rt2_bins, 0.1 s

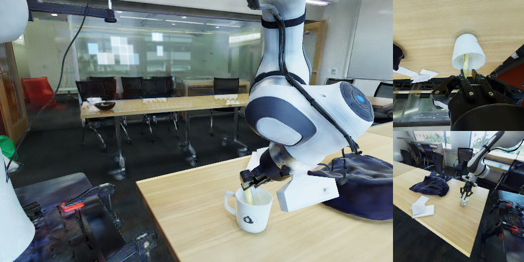R 532 -70 112, 19 64 -75, -96 28 0, 31. Camera 85 -397 416, 60 75 -28, 78 -62 0

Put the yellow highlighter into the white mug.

0 127 124 140 129 128 128 98
